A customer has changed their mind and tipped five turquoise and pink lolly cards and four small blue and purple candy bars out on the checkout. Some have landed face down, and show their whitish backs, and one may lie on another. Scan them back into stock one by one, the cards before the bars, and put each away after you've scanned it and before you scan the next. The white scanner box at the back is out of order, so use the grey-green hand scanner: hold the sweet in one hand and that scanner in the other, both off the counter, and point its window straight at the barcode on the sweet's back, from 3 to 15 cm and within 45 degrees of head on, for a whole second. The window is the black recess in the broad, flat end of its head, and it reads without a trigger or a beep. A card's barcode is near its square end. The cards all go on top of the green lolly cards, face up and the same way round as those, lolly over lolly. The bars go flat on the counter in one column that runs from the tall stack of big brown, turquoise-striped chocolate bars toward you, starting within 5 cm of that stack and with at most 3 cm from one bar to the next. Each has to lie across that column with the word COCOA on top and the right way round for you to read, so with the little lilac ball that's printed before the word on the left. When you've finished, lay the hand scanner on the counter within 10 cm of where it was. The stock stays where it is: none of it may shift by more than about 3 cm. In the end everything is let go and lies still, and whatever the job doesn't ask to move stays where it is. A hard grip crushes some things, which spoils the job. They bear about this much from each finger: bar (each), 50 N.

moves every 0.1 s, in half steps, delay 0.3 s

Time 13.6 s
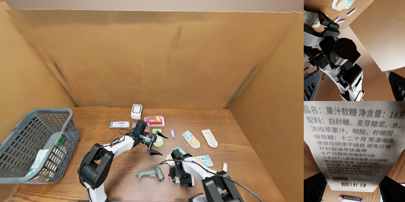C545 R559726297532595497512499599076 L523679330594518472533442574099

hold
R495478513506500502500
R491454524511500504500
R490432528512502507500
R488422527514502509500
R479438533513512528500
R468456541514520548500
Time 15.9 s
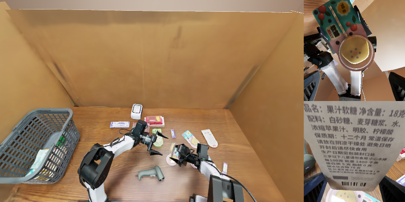C545 R536700329419537546544484589076 L523679330594518472533442574099

R484496486493494512500
R485496484493494512500
R487496489494494511500
R491498490495496507500
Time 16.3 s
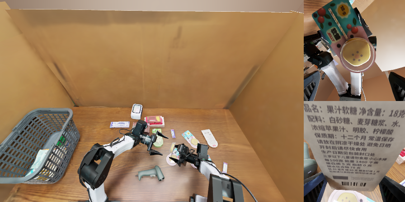C545 R535699328418534545544487589076 L523679330594518472533442574099

R494500493
R495500496
hold
hold
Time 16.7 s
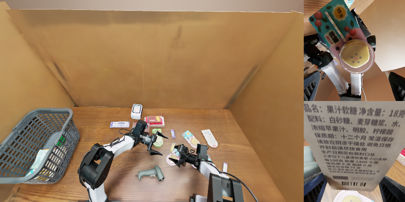C545 R534699327415532543542491590076 L523679330594518472533442574099

hold
hold
L503500499
L507502498497500501500
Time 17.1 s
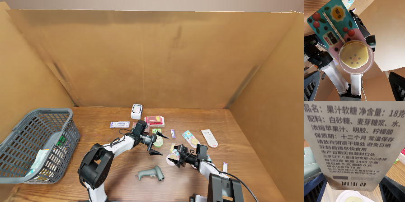C545 R533699327415532542542492590076 L523679330594518472533442574099

L518506496
L530508494494500500500
L535514492491498501500
L536520490487496506500
L531520492486496508500
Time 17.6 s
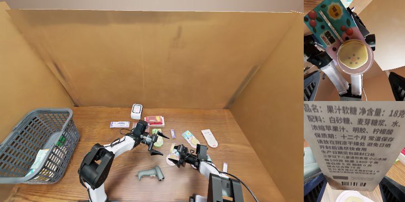C545 R533699327415532542542492590076 L526677329594516471533439572099

L529516496491496507500
L519514501494496504500
L513508505497496503500
L506506507497496503500
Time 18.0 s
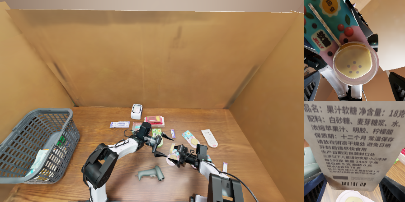C545 R533699327415532542542492590076 L531679326594516470534442574099

L504506506
L502506505499496502495
L502506505499496502495
L502506505499498502489
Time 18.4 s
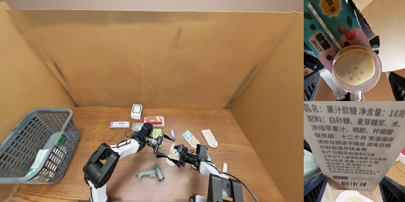C545 R533699327415532542542491590076 L532679326594516470534443575099

L501506503499498502489
L499504502500500500489
L500500500500500500489
L500498500500500500489
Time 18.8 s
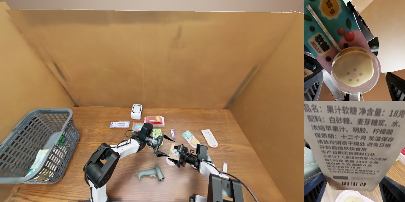C545 R533699327415532543542491590076 L533680327594517471533444576085

L500498500500500500489
L500498500500500500489
L500498500500500500489
L500498500500500500489
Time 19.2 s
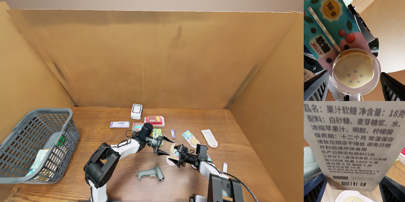C545 R533699327415532543542491590076 L533680327594517471533444576069

L500498500500500500489
L500498500500500500495
L500498500500500500495
L500498500500500500495
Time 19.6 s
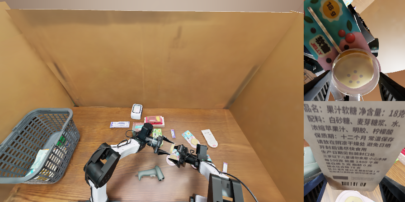C545 R533699327415532543542491590076 L533680327594517471533444576065

L500498500500500500505
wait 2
R502500501500500500523 L500484500
R502500501500500500523 L498470499
R515488501504500500512 L491436497508498496500
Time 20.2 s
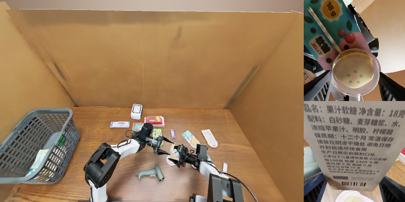C545 R533699327415532542542491590076 L533680327594517471533444576065

R530478500507500498500 L482398496516494491500
R539468499510498495500 L443378487520476499500
R542460501516496491500 L404382482515460510500
R505472493506486477495 L365414480505444527500
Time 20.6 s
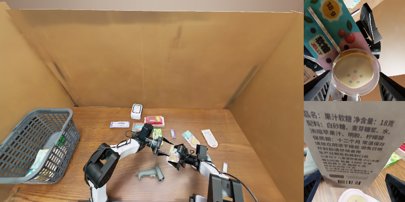C545 R534700324415534540542498591098 L531679325594520471535449579065

R467486490494476464495 L349442489499436538500
R434504478477470442492 L342462495495434547500
R421520466463470429492 L342468499496436552500
R423530461462474413492 L343456504499442555500
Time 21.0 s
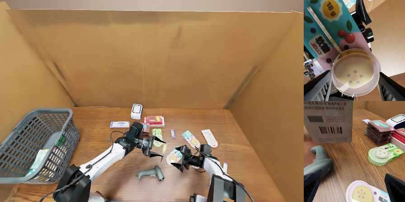C545 R534696320415542533536500593094 L512664318594534492523458588065

R432536464468478403492 L340434507503446555500
R436538472485478396492 L347430505507456551500
R439540480500476391493 L356434502505464549500
R445534488519476398500 L397454507510478536500
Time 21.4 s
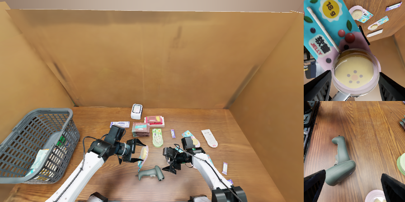C545 R516698309433575499509509599082 L485661313576564510503481598065

R447526499532474407500 L435472514512490524500
R469522514533486433500 L467490513510498514500
R484520526531494456500 L482492513510500508500
R502524529522502474500 L490490509509500505500
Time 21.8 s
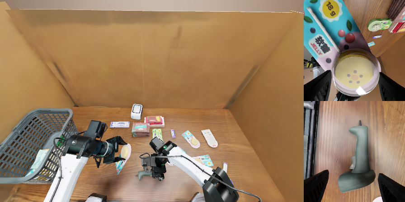C545 R502703300481598489488509599076 L467653311559578519490483598065

R503528527514504486500 L491490507508500503500
R501522520507504492500 L493488508508500503500
R504518512505504493500 L495490509508500501500
R508514507503502492500 L495492507506500500500
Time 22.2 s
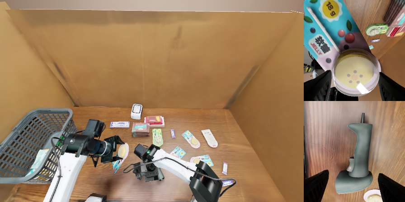C545 R499706301497600499485501599076 L465653311557580520491482598065

R509514505501502492500 L497496503
R508514503501502492500 L499496502
R508514503501502492500 L499496502
R506510502500502494500 L499496502
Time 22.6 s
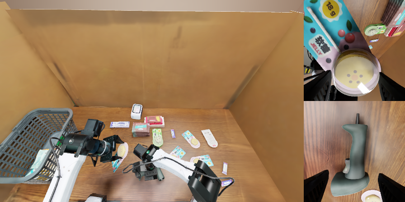C545 R499707302497600500486499599076 L464652312556580521491480598065

R504506501 L499496502
hold
hold
hold
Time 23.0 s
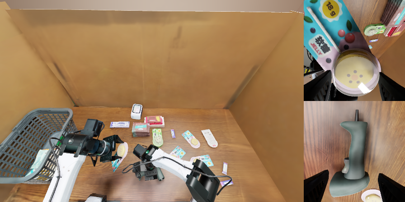C545 R500708303500600501486499599076 L464652312556580522491480598065

hold
R498506499
R498514499
R496538499
R496560499
R501568496
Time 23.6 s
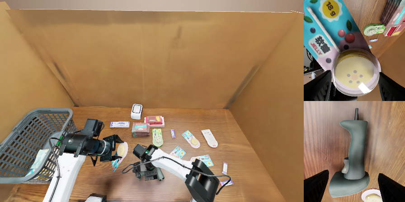C545 R500709303501600501487499599076 L464652313556580522491480597065

R504564495
R503548497
R501534498
R501518498
